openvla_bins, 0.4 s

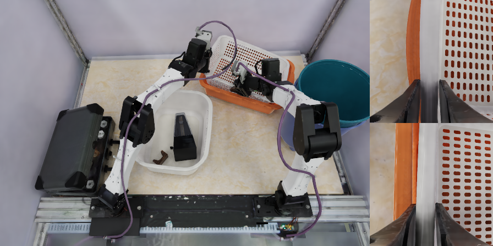R 201 -151 1028, -73 -17 66, 40 -89 22, 13. L 88 -257 1052, 37 -46 81, 93 25 -28, 15. Camera 968, -4 -48 -88

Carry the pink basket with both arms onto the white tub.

107 115 91 125 139 129 0 107 116 96 126 140 128 0
